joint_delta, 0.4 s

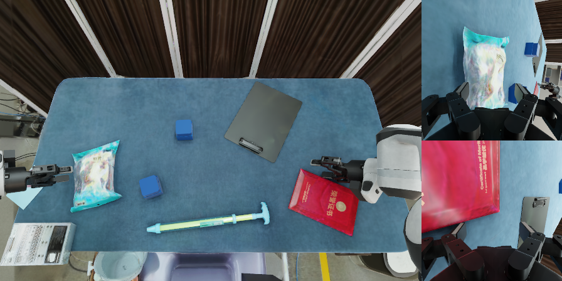R joints -19 28 -15 -129 63 125 73, 461 -410 38, 26 61 -75, 28 70 66, 82. L joints 38 26 11 -128 -55 108 25, 388 461 77, 31 -75 -59, 19 -56 81, 72. Camera 223 -23 831, 38 1 -92, 5 -100 1

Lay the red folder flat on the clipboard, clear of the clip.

R504483495461471509472501 L520417540456532476467499
